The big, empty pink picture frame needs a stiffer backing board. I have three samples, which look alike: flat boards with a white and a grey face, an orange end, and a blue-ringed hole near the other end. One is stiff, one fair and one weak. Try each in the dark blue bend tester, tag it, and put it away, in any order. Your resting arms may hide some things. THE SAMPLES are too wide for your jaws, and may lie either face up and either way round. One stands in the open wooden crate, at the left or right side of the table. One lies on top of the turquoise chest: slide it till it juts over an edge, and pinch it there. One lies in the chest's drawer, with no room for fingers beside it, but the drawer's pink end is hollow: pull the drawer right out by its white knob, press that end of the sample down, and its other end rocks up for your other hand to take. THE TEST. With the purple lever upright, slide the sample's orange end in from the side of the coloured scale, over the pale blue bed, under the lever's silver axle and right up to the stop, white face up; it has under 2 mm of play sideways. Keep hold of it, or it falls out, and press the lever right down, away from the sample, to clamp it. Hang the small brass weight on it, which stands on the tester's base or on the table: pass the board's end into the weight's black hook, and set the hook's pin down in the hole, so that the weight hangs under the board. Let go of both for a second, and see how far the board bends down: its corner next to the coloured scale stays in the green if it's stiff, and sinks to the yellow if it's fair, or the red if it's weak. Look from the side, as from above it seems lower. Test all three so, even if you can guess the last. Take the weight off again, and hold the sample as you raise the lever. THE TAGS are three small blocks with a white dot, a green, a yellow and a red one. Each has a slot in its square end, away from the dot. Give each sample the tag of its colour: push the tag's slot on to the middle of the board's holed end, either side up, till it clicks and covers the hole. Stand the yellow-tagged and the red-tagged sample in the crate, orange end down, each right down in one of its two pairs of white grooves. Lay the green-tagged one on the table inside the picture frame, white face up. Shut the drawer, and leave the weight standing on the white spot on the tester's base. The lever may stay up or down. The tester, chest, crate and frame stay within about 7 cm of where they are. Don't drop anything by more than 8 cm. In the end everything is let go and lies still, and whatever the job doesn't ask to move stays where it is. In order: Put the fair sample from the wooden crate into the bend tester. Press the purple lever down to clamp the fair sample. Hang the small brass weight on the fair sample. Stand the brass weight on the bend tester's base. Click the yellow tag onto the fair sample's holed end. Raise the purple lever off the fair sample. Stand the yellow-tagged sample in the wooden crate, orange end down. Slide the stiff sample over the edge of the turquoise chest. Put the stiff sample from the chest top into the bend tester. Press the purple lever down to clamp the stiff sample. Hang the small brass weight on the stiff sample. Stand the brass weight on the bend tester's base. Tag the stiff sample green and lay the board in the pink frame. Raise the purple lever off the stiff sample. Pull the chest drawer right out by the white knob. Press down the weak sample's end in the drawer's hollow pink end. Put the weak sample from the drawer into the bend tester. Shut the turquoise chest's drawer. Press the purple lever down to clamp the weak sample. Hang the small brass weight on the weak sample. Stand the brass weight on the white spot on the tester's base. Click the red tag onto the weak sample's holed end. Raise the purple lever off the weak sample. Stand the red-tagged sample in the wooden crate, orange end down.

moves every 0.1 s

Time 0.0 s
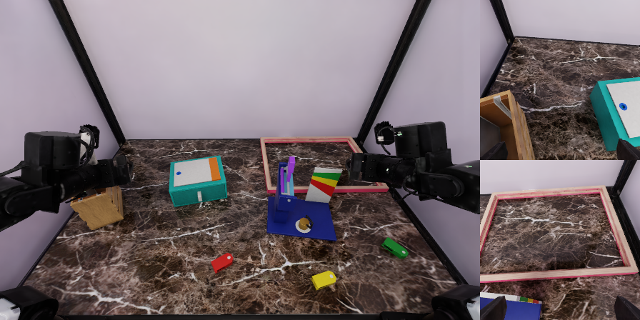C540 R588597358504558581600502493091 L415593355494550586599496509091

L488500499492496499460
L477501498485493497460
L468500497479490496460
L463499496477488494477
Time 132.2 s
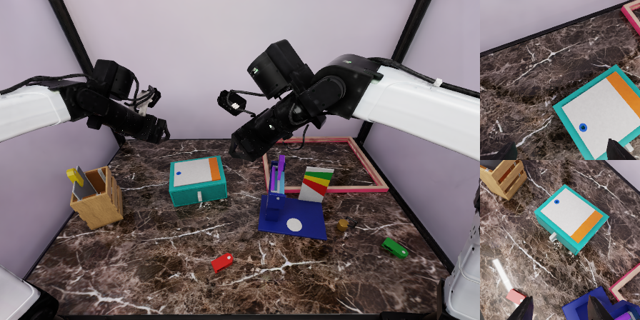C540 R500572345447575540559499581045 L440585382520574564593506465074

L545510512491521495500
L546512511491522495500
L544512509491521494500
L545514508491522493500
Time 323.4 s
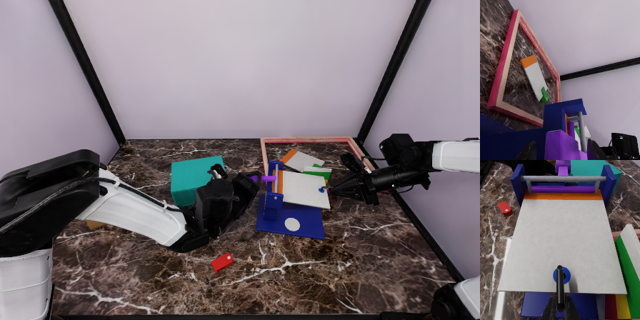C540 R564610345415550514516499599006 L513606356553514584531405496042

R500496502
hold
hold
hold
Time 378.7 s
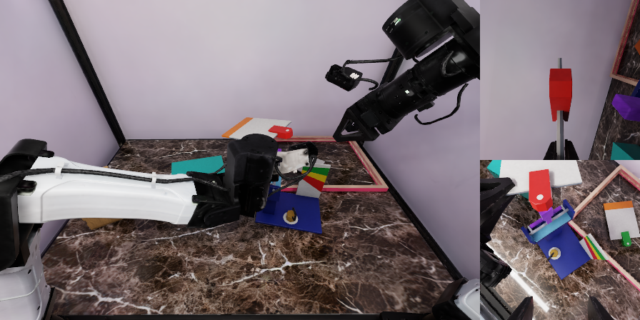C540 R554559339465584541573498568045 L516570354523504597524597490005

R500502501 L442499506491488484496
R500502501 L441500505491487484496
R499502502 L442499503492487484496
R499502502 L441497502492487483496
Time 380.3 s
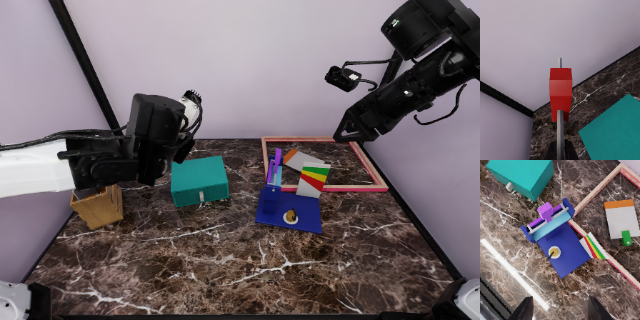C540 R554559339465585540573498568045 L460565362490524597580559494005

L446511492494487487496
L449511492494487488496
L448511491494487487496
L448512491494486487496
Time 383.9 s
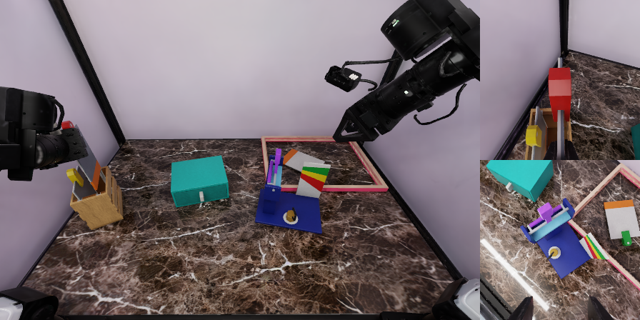C540 R554559340465585540573498568045 L396574354462549578590502543005

L498499500
L498499499
L498500499
hold
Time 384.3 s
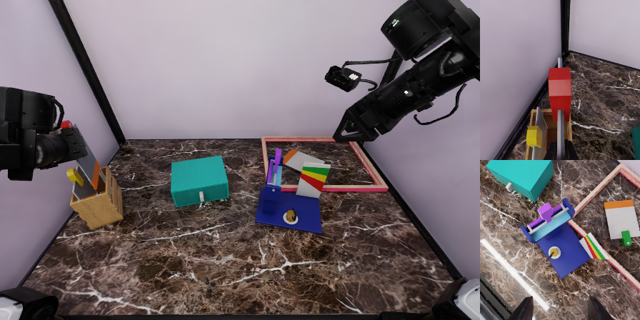C540 R554559340465585540573498568045 L395574354461549578590502544005

hold
hold
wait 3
L500506500499500501496
L499511501
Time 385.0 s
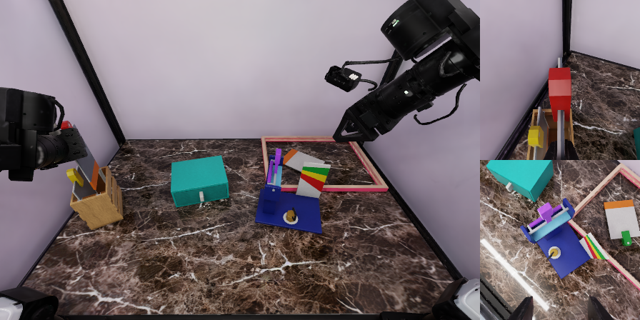C540 R554559340465585540573498568045 L395575354460549578590503544005

L499511501499499502496
L499508502
L499503502
L499504503
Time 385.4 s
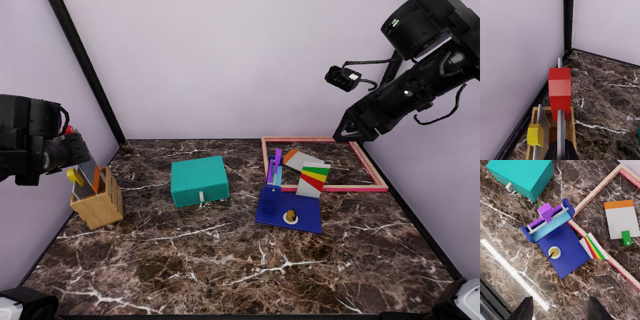C540 R554559340465585540573498568045 L395578354459549577589503545005

L499506504502500501496
L500507502
L501507499503501502496
L502505498504501502496
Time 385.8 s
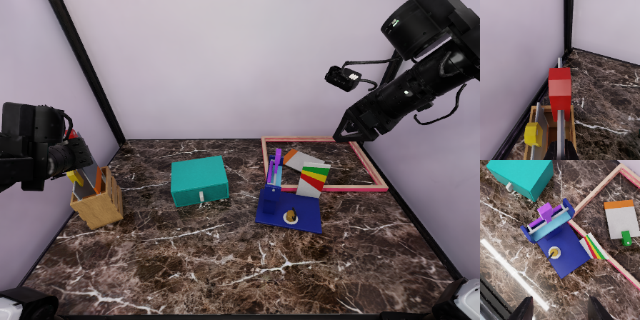C540 R554559340465585540573498568045 L395581354459548578589503545005

L503503498504501502496
L502501499503501503496
hold
L501498501
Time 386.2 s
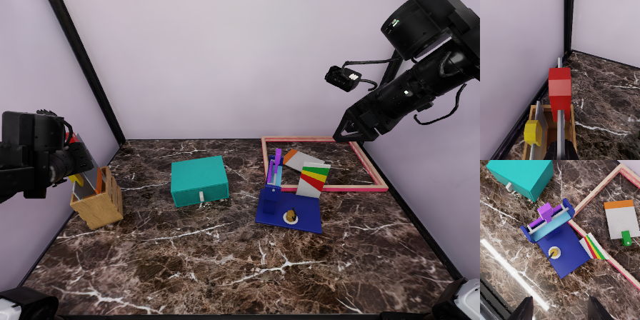C540 R554559340465585540573498568045 L395582353459545579589502545005

L502497502
L502497502
L501497502
L500497502
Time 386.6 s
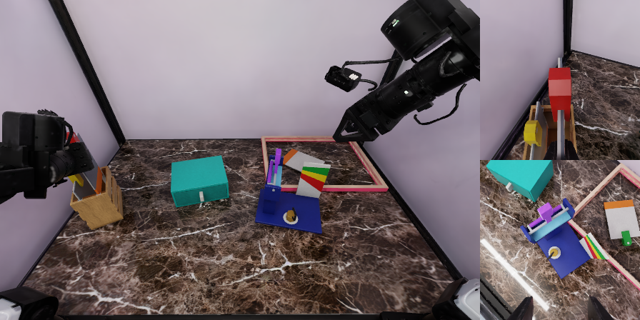C540 R554559340465585540573498568045 L395582353459545579589503545005

L500498502
L500498502
L500499502
L500499502
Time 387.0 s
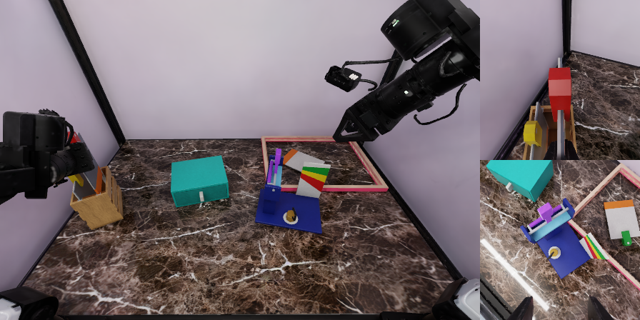C540 R554559340465585540573498568045 L395581353459544580590504544005

L500499501
hold
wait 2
L501508498502499500496
L503517496504499501496
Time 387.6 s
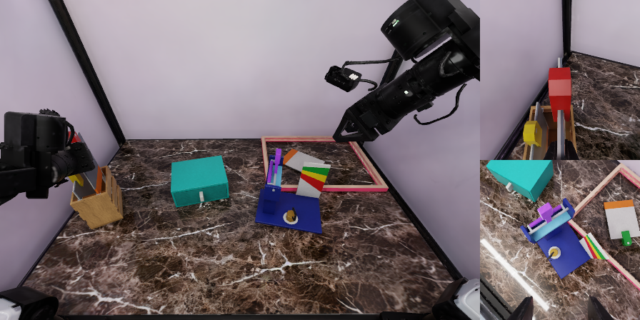C540 R554559340465585540573498568045 L396582353458543580589504544005

L503531496503500501496
L501541497
L500541499500500499496
L500537500
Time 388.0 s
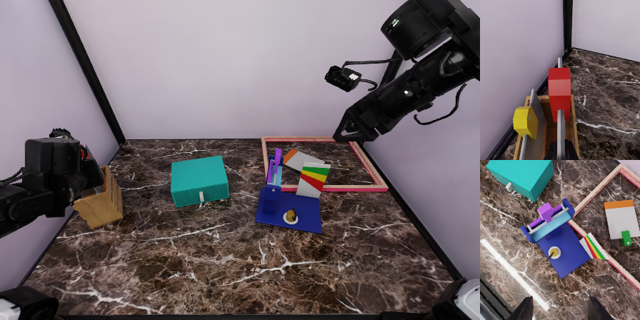C540 R554559340465585540573498568045 L396593353457541581589504545005

L500532500498501498496
L500522500
L501519500
L501519499
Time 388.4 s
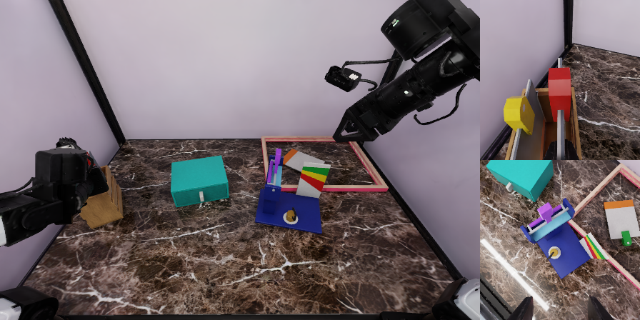C540 R554559340465585540573498568045 L396599353457541581589504545005

L501522499
L501521499
L501518499
L501517498499501499496
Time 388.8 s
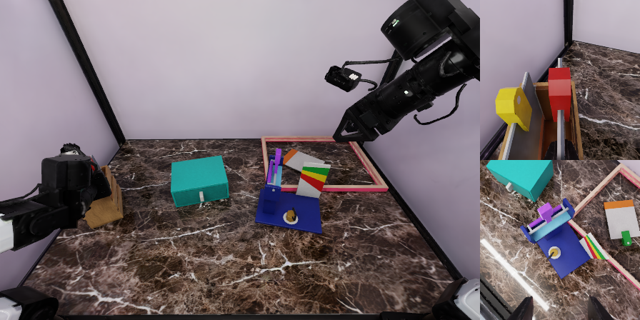C540 R554559340465585540573498568045 L396603353457540581589504546005

L501517498
L501517498
L502513498
L502510498
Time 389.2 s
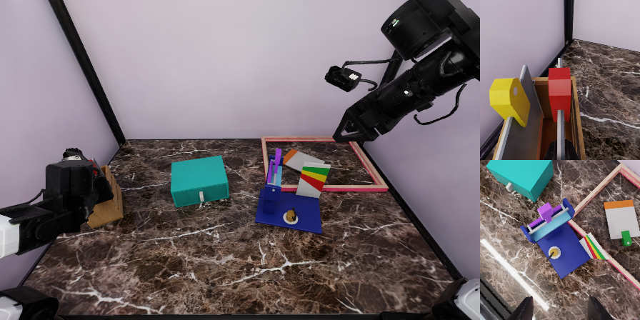C540 R554559340465585540573498568045 L396606353457540581589503546005

L502508498
L502508498
L502507498
L502507497
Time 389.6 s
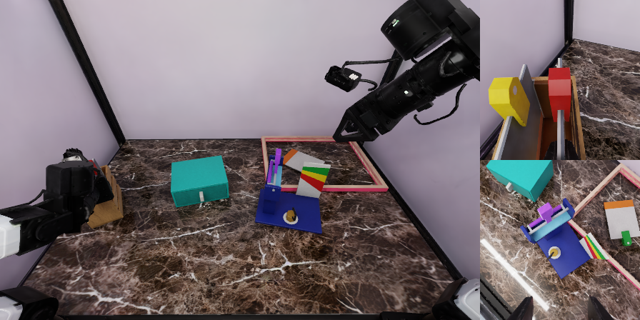C540 R554559340465585540573498568045 L396606353457540581589503546005

L502507497
L501507498
L501506498
L501505498
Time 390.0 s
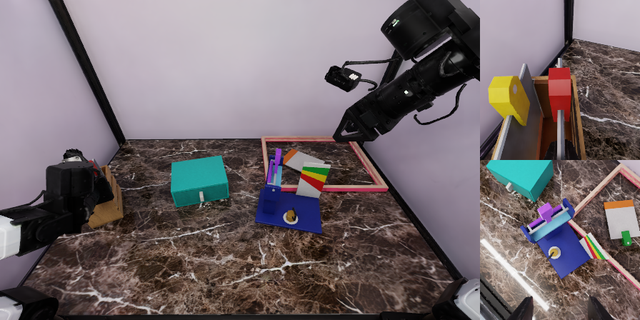C540 R554559340465585540573498568045 L396606353457540581589503546005

L502505498
L502505498
L501505498
L501505498
L501505498
L501505498
L501504498
L500503498
L500502499
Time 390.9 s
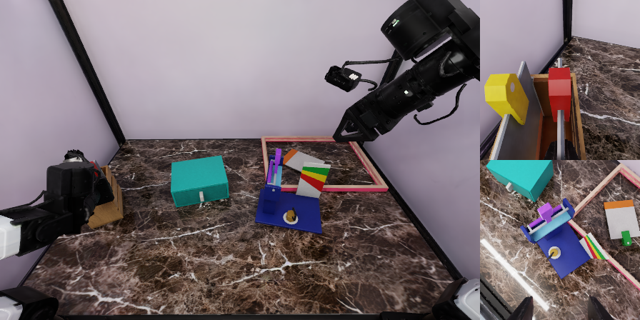C540 R554559340465585540573498568045 L396607353458541581589504545005

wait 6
L500501499500500500522
L500501499500500500522
L500500500500500500519
L500493503
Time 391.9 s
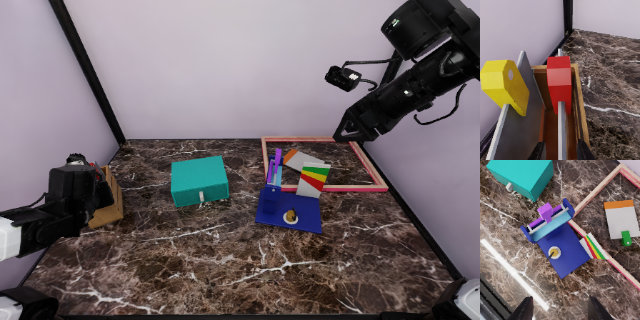C540 R554559340465585540573498568045 L396610351458544579589506544025

L501491505504500499500
L501491505504500499500
L506481495505500499500
L511472485506500499500
L510467475505499499500
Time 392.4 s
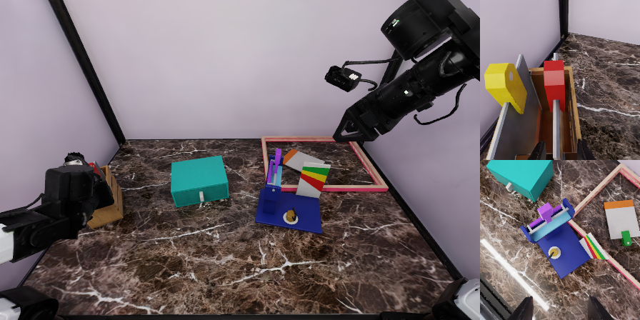C540 R554559340465585540573498568045 L399606349461541583591502542025

L503468470501497501500
L487475473497495502500
L477481477494494504500
L478491484493495505500
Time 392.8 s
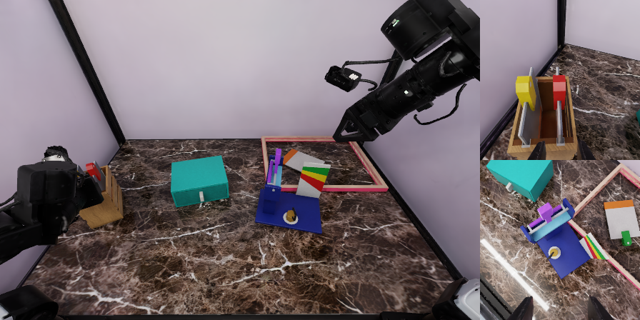C540 R554559340465585540573498568045 L399595343462539584591498542025

L485497490494496504500
L494502495494498504500
L497503498495499503500
L497500500497499503500
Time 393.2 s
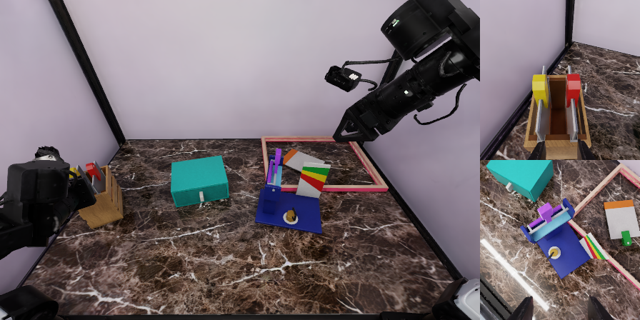C540 R554559340465585540573498568045 L396595341459541582590500544025

L498498500498499502500
L498497500
L498498500
L498499500
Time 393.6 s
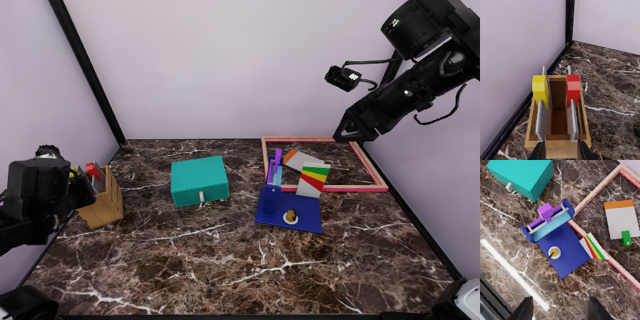C540 R554559340465585540573498568045 L396595341459541581590501544025

L498500500
L498500500
L498499500
L498499500
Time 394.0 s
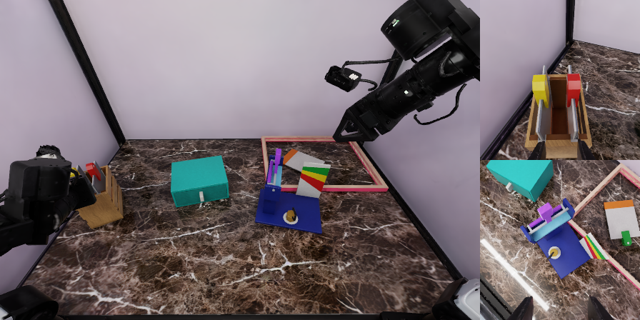C540 R554559340465585540573498568045 L396595341459542581590502544025

L498499500
hold
hold
hold
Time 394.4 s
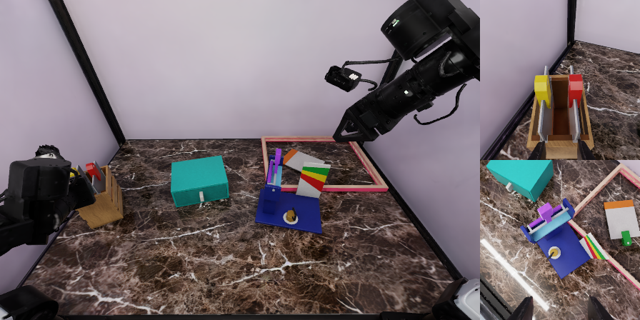C540 R554559340465585540573498568045 L396595341458541581589502545025

hold
hold
hold
hold
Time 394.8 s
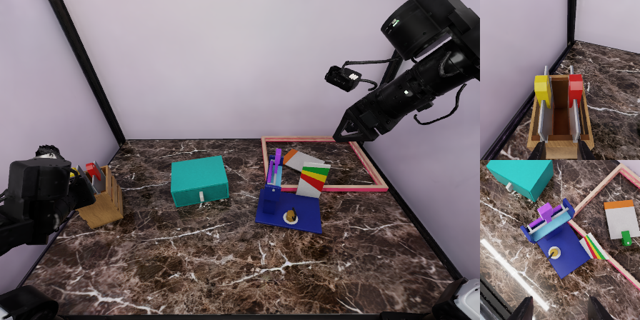C540 R554559340465585540573498568045 L396595341458541581589503545025

hold
hold
hold
hold
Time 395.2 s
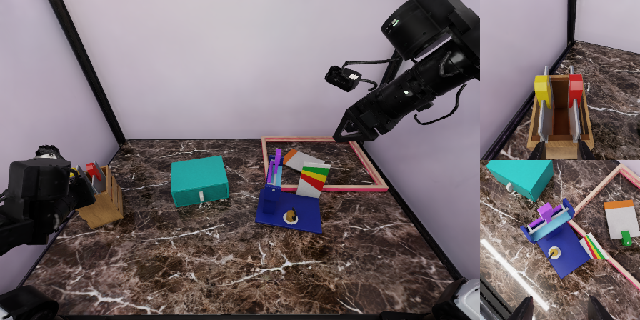C540 R554559340465585540573498568045 L396595341458541581589503545025

hold
hold
hold
hold
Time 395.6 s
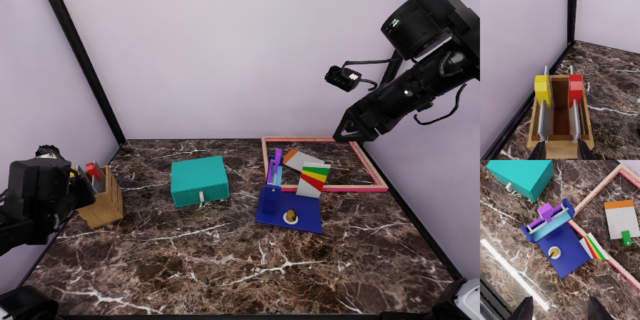C540 R554559340465585540573498568045 L396595341458541581589503545025

done
